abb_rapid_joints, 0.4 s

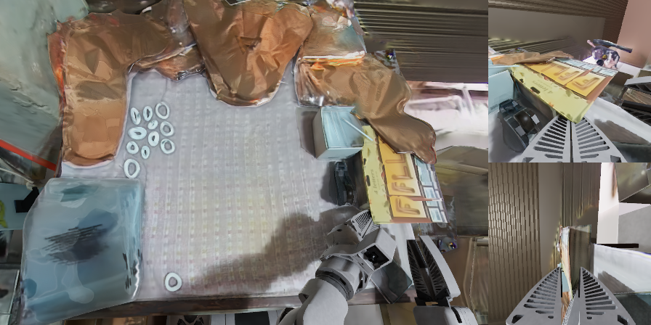R joints -114 4 23 -116 98 -21 7, 437 -352 72, 98 -3 -18, -18 1 -98, 31. L joints 62 -4 44 -88 1 34 -9, 511 -289 31, 54 -69 -47, -79 -62 0, 0. Camera 450 57 612, 32 -7 -94, -5 -100 6
T_ROB_R: MoveAbsJ [-114.0,4.1,23.0,-115.9,97.6,-20.7,7.1], vmax, fine, tool0;
T_ROB_R: g_MoveTo 31.3;
T_ROB_L: MoveAbsJ [62.0,-3.9,44.0,-87.7,1.3,33.7,-9.1], vmax, fine, tool0;
T_ROB_L: g_MoveTo 0.0;

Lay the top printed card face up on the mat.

T_ROB_R: MoveAbsJ [-108.2,5.1,20.9,-113.6,94.9,-18.0,4.7], vmax, fine, tool0;
T_ROB_R: g_MoveTo 31.8;
